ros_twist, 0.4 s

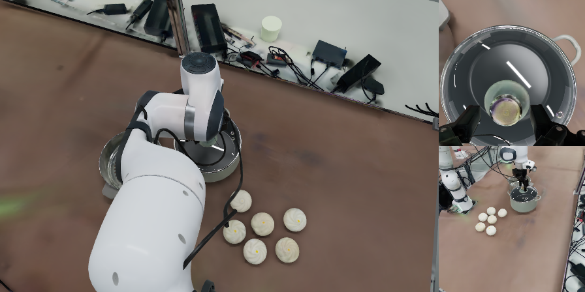R 552 202 190, 0 1 -100, 76 -65 -1, 64. Camera 253 40 953, 34 13 -93, 34 -94 -1

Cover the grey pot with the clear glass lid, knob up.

twist: {linear: {x: 0.000, y: 0.001, z: 0.147}, angular: {x: 0.01, y: 0.00, z: 0.00}}
gripper: {position: 0.064}
